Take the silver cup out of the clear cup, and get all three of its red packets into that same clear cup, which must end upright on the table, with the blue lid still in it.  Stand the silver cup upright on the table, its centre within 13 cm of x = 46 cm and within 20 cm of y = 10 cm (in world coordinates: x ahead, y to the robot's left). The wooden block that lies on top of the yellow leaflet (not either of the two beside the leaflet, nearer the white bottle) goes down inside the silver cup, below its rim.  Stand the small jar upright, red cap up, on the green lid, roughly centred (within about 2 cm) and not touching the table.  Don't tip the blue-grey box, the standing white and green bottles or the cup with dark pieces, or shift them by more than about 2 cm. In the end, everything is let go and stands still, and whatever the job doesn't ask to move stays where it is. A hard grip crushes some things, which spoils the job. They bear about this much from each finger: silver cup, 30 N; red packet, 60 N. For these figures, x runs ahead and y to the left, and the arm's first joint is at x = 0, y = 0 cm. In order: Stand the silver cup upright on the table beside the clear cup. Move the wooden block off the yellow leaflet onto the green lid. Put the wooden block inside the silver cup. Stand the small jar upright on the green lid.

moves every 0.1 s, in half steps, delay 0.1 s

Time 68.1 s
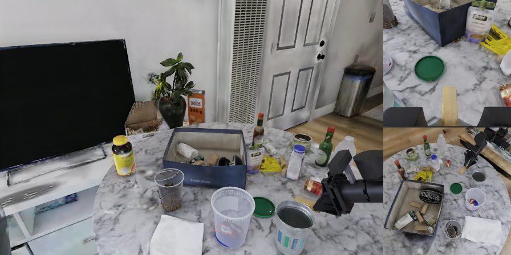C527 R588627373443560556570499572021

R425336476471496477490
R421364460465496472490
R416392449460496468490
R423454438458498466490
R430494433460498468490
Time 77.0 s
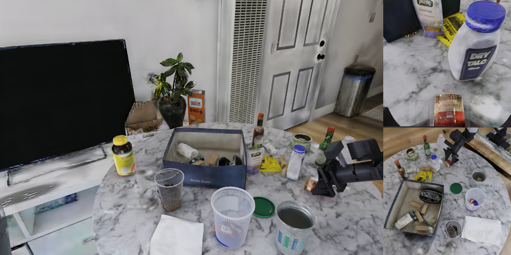C527 R606643406443559557571500571058

R498502504
hold
hold
hold
hold
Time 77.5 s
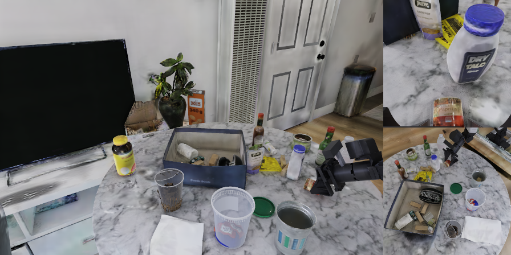C527 R606643407444559558572499570058

hold
R500500498500498502492
R500500498500498500492
R500500498500500500483
R502500498500500500483
R502500498500500500483
R502500498498500500483
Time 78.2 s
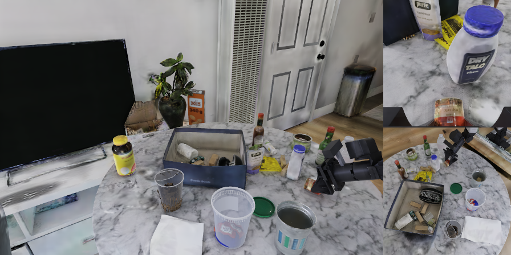C527 R606643407444559558572499570042

R502500498500500500492
R502500498500500500492
R493476487498496500492
R485454473496492498490
R454430449490492503490
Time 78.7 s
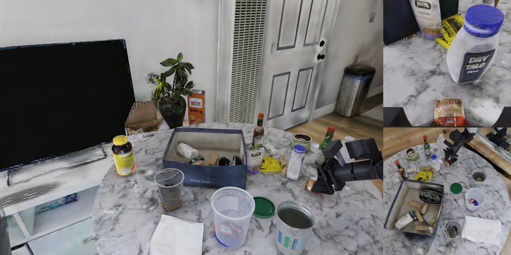C527 R606643405445563555571501570042

R423408440493492511490
R409400435477508525490
R410406433457526533490
R426418450438544539490
R432418467430552542490
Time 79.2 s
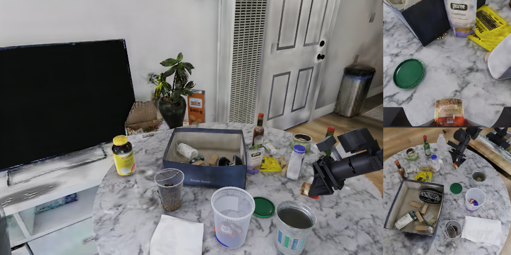C527 R593633389441569541571520568042

R442422482426560542490
R442426482422560543490
R442434482418560541490
R444444484414560538490
R448460487411562532490
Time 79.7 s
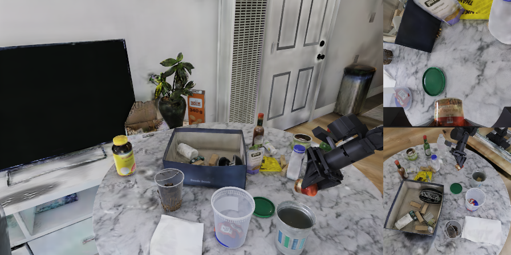C527 R583622384440576525580559512042

R452470487408564526490
R451474491410566520490
R448474500411568518490
R443480508413570513490
R441488512413570509490
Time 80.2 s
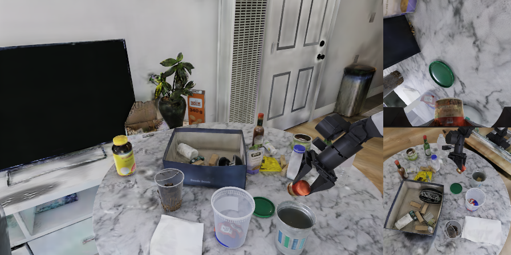C527 R577621381442581507569554453042

R429502516414568503490
R419512517415566499490
R410522524430558500490
R408530528441550498490
R422528526458536501490
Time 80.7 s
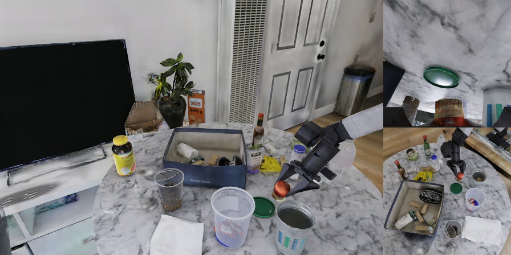C527 R562628386444582489539515409042

R436524521470524501490
R461508512482514502490
R479496506488508503490
R488488501492504505490
R490488499495502507490
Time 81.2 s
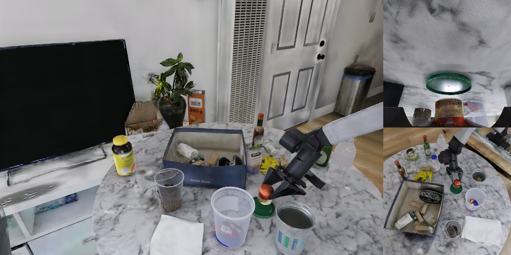C527 R555632388444582487529504404042

R490490499497500506490
R492490499496500504490
R492492499
R494494499
R498500498
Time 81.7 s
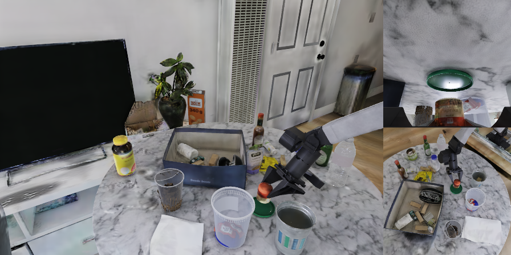C527 R554631389443581486528503404042

R498502496
hold
hold
hold
hold
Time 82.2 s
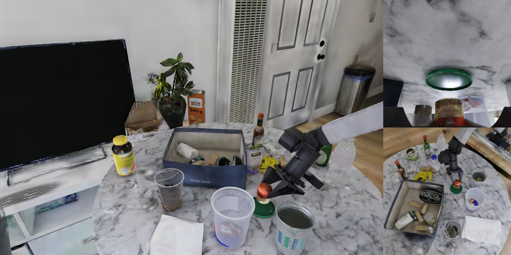C527 R554631388443581485529503404042

hold
R502514502
R502530502500500496490
R502540502499500494490
R504546502499500492490
R502536504501500494490
R501528506
R499516508
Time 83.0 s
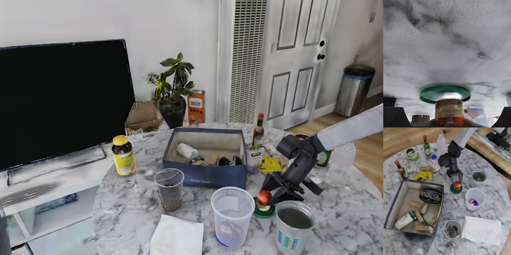C527 R554639387445581482529499404042

R501508506
R501504506
R501504506
R503504508
R503504508
R503504506
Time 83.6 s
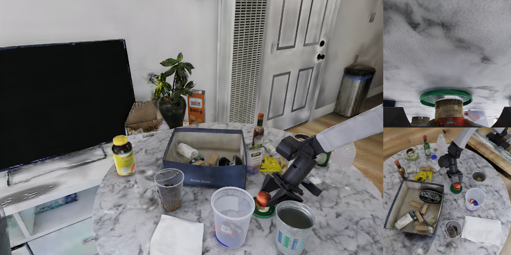C527 R554640388445582483529499404042

R502502504
hold
hold
hold
R504484502500502498523
R508466503500502498523
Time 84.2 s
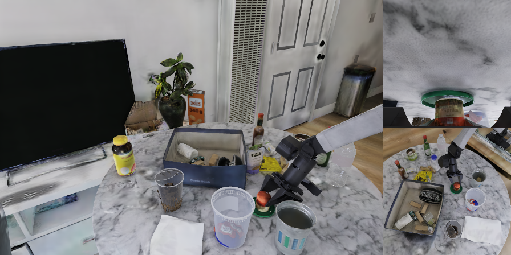C527 R554640388446582484529500404047

R513432505502504500517
R515398510507504505500
R514370517511506509500
R514364515513504511500
R518390514509506509500
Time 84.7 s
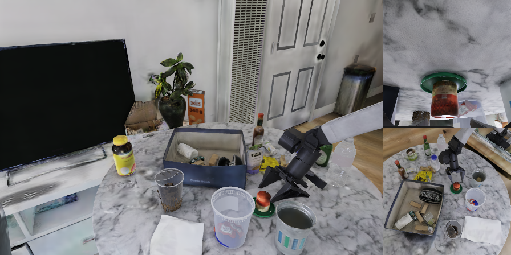C527 R556627387446583485528501404065

R520414514507506507500
R518442514505506506500
R515456512505504506500
R513464511502504504500
R511466509502504504500
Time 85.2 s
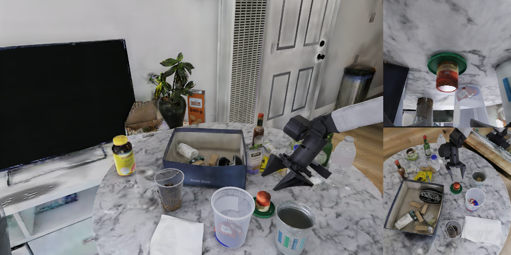C527 R557621388445582487527503404065

R511466509502504504500
R511466511502504504500
R509470509
R507482505
R502494500
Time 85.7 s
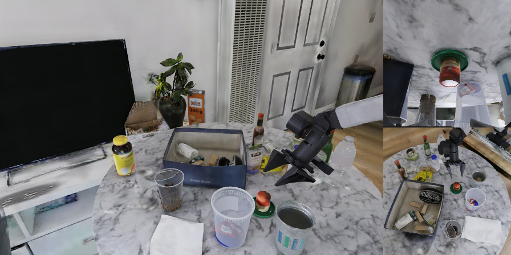C527 R558617389444582489526505404065

R500500496
R500500496
hold
hold
hold
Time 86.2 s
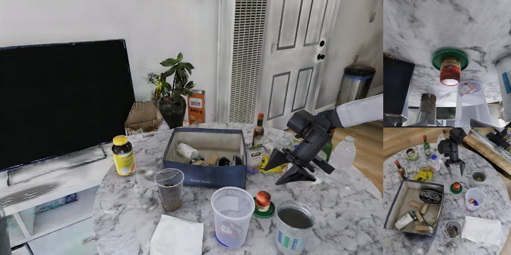C527 R558616389444582489526505403065

hold
hold
hold
hold
hold
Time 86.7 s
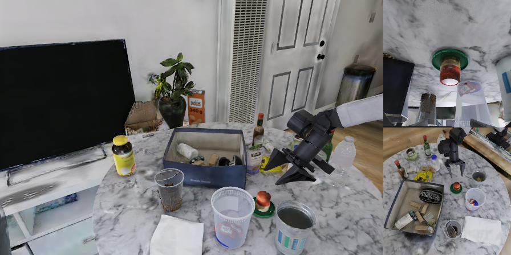C527 R558616389443582489526505403065

hold
hold
hold
hold
hold
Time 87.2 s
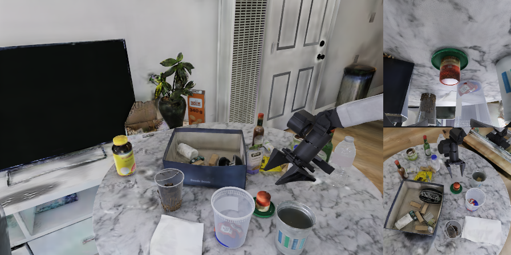C527 R558616389443582489526505403065

done
